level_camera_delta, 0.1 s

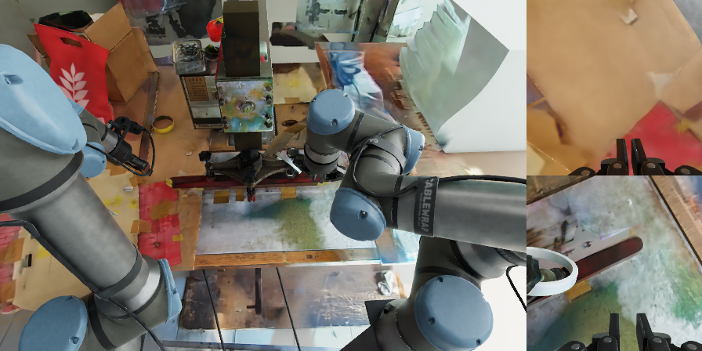R 139 597 474, 12 95 30, 92 1 -39, 18. L -384 710 593, 28 93 22, 87 -15 -48, 8. Camera 764, -1 78 63, 100 1 0

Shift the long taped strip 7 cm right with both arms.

R491528493512494496490 L522502517511531497494
